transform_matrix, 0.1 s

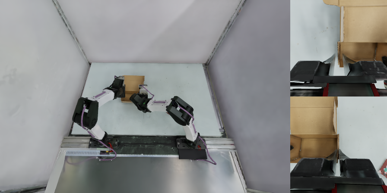R 346 32 57, 86 -4 -51, -4 -100 1, 8. L 370 209 66, 60 -1 -80, -3 -100 -1, 26. Camera -179 2 985, 50 2 -87, 1 -100 -1
right matrix: 0.509 -0.041 0.860 0.346 -0.011 -0.999 -0.041 0.032 0.861 0.011 -0.509 0.057; gripper: 0.008
left matrix: 0.796 -0.029 0.604 0.370 -0.030 -1.000 -0.008 0.209 0.604 -0.012 -0.797 0.066; gripper: 0.026

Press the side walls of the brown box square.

right gripper: 0.000
left matrix: 0.790 -0.047 0.611 0.347 0.023 -0.994 -0.105 0.206 0.612 0.097 -0.785 0.097; gripper: 0.023
